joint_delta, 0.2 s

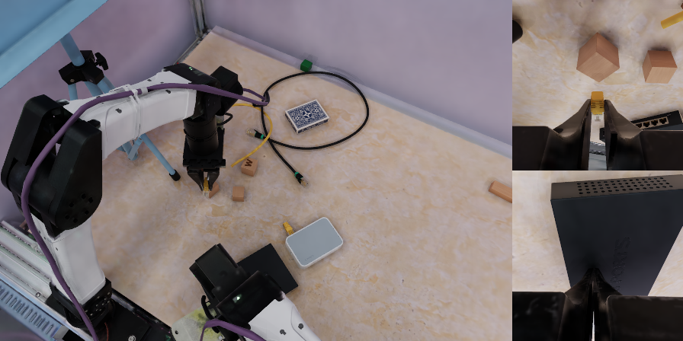R joints 71 114 81 -47 0 -81, 164 65 39, 3 18 -98, 47 86 17, 0. L joints -4 109 83 -65 0 -34, 316 264 68, -4 0 -100, 49 -87 -2, 12. Camera 65 -2 762, 41 24 -88, 50 -86 0

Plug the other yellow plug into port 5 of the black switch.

R497507480522499497500 L404368359524495184488
